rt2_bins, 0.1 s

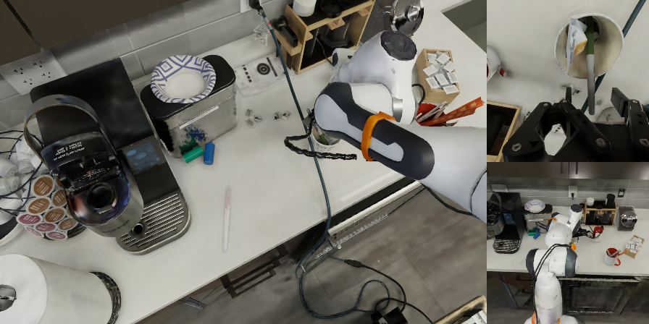R 702 -46 147, 28 11 -96, -34 94 1, 58. Camera 334 342 902, 39 -19 -90, -43 -90 0

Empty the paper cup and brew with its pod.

0 128 128 128 128 129 128 88
